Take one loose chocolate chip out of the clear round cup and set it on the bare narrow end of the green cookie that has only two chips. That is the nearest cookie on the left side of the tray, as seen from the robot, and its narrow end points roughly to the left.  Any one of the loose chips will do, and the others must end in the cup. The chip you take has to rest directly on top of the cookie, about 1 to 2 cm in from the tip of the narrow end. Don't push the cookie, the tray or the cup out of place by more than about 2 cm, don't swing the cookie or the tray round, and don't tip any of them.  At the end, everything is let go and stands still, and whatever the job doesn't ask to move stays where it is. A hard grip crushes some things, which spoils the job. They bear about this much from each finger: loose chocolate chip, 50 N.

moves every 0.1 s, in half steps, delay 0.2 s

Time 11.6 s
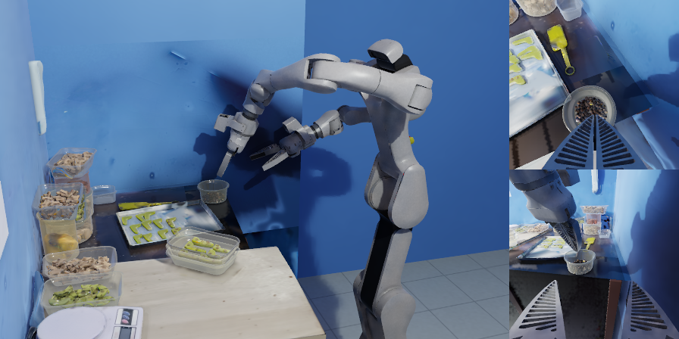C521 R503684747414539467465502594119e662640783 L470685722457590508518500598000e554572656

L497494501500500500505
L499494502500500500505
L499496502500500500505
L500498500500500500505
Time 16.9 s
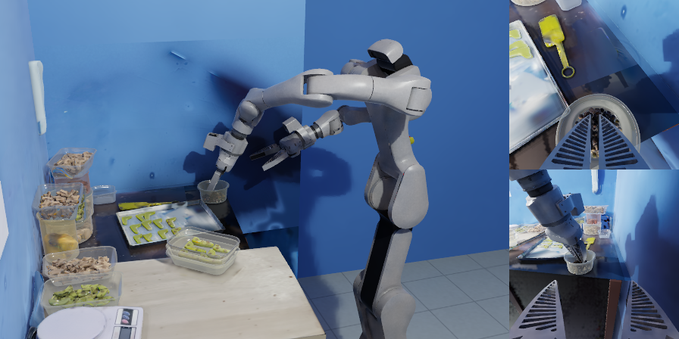C521 R503684747414539467465502594119e662640783 L460702719456590509519500598010e550584663

hold
hold
hold
hold
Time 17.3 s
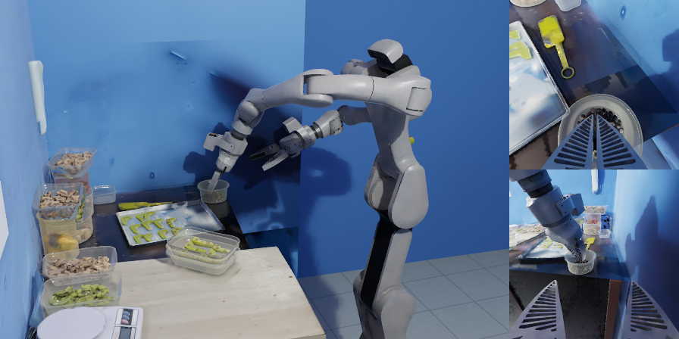C521 R503684747414539467465502594119e662640783 L460702719456589509520500598002e550584662

L504492499
L504484499
L516458497
L525432494
L531414490
L533404486
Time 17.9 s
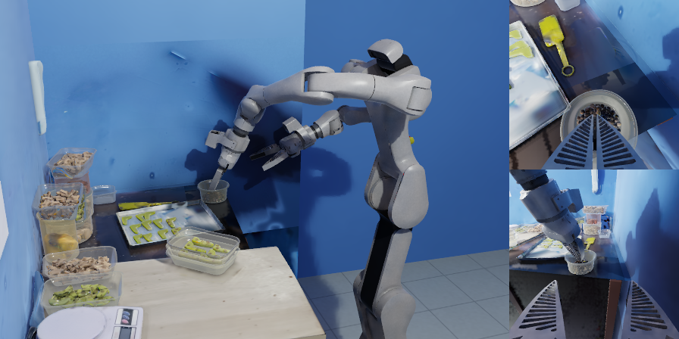C521 R503684747414539467465502594119e662640783 L464698719458590509521500598002e551581660

L516436491
L498472495
L496492501
L496492501
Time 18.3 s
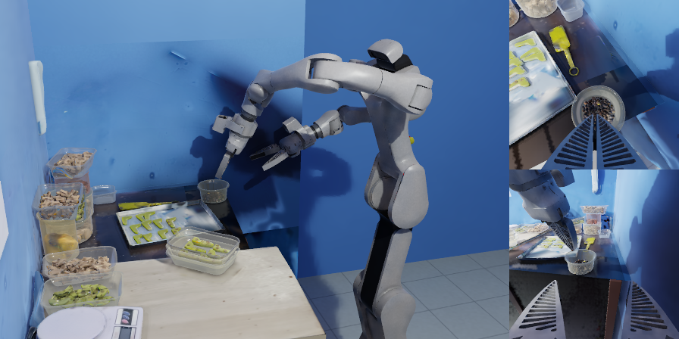C521 R503684747414539467465502594119e662640783 L469685718457590509521500598002e554571653

L496492501
L497494501
hold
hold
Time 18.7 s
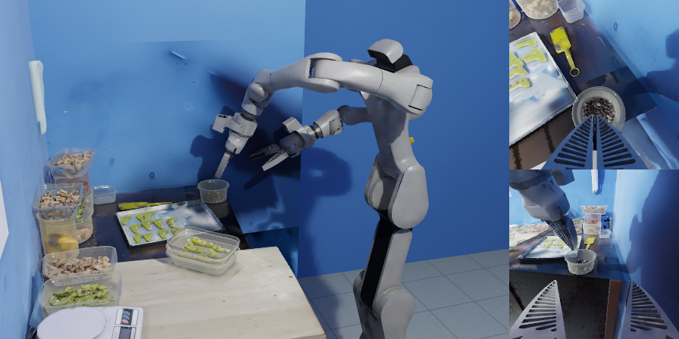C521 R503684747414539467465502594119e662640783 L469685717457590509521500598002e554571653

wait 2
L489498473
L478498443500496500500
L483500453
L481502453500496500500
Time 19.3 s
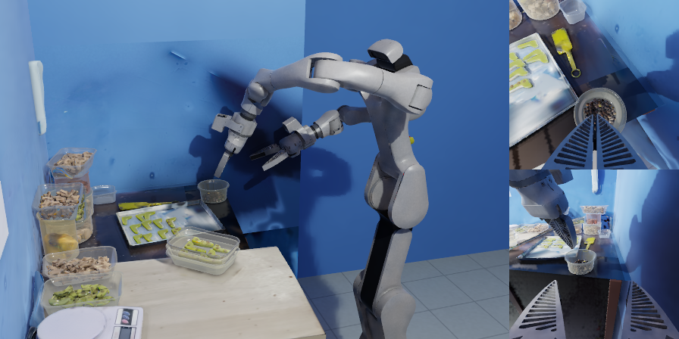C521 R503684747414539467465502594119e662640783 L468684715457590509520499598002e555571652

L477504441498494499500
L472504429497492501500
L476506432499490502500
L475508427500488500500
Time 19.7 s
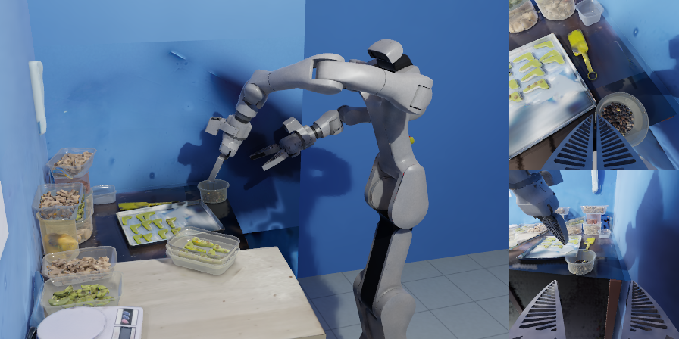C521 R503684747414539467465502594119e662640783 L463684704456589507515500599002e555571648

L474508431500488500500
L474510429498488499500
L477514428498486499500
L476514430500486500500
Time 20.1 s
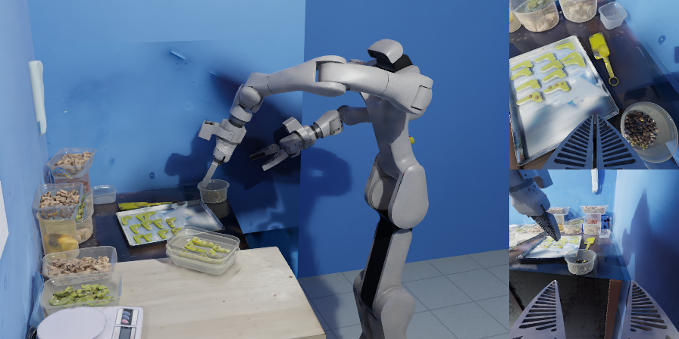C521 R503684747414539467465502594119e662640783 L458684691455589503507500600002e556572644

L476514430500486500500
L474516429500486500500
L477516432498486499500
L478520431498488499500
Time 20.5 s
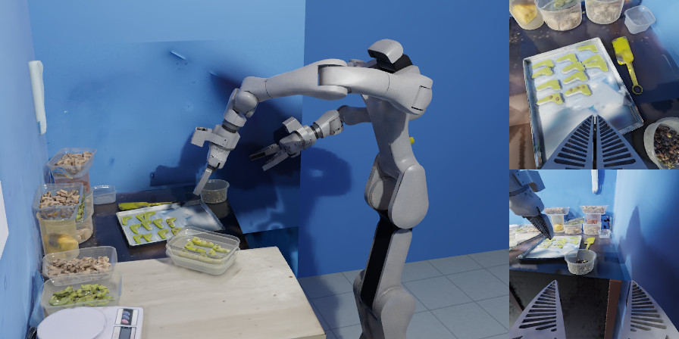C521 R503684747414539467465502594119e662640783 L452686677454589499496500600002e556574641

L478522431498488499500
L479522433498488499500
L479524435500488500500
L479528435500490500500
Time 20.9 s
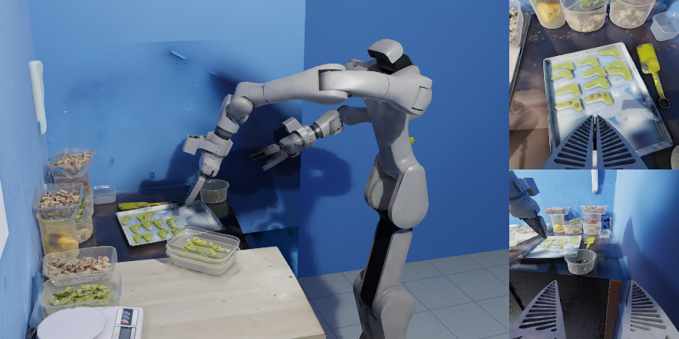C521 R503684747414539467465502594119e662640783 L447688664454589494486500599002e555577641

L481530436499492497500
L484534443499494497500
L488536455e490538503
L493536466e490534503
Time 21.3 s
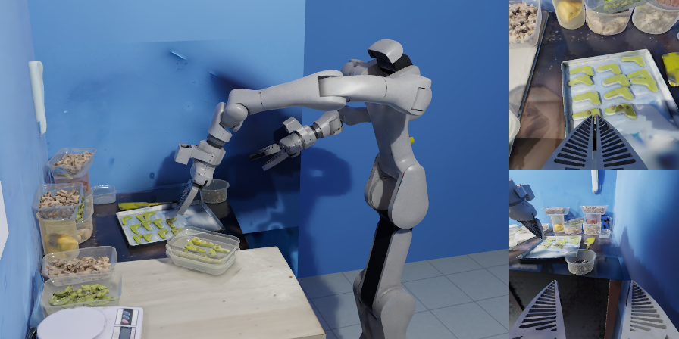C521 R503684747414539467465502594119e662640783 L442692651455589491479499598002e553582641

L499534472501498498500
L498526476
L498520482
L501520490
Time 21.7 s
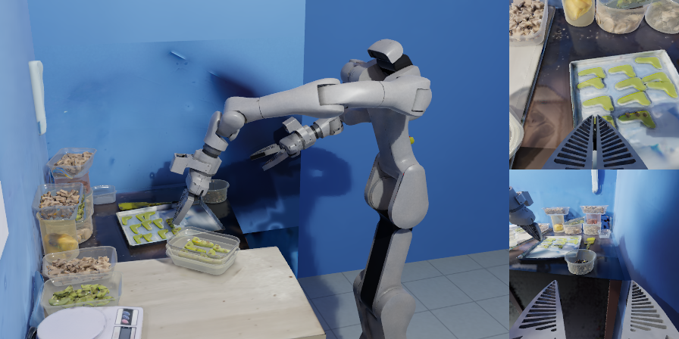C521 R503684747414539467465502594119e662640783 L439697644455588490477499597002e552587642

L503520492
L502520494
L504520495
L504520495
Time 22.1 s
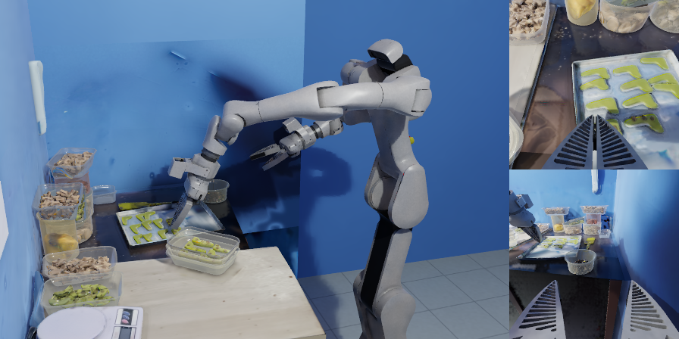C521 R503684747414539467465502594119e662640783 L438699642454588490476499597002e551589643

L505518493
L504516495
L503512497
L505508498
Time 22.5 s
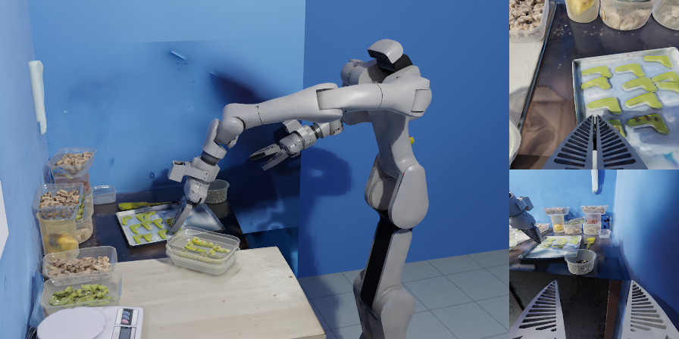C521 R503684747414539467465502594119e662640783 L438702642454588490476499597002e550591644

L505508498
L503506497
L505506498
L504504499
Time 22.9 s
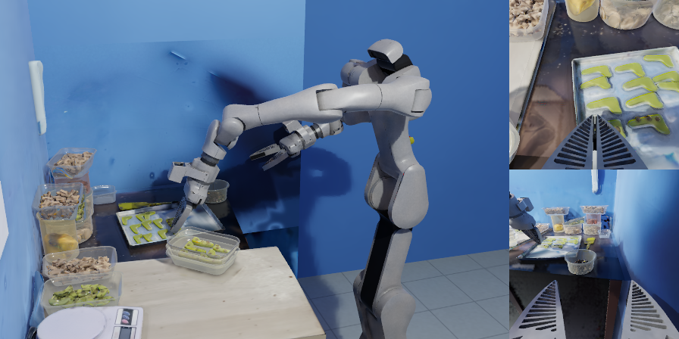C521 R503684747414539467465502594119e662640783 L438702642455588490477499597002e550591644

hold
hold
hold
hold
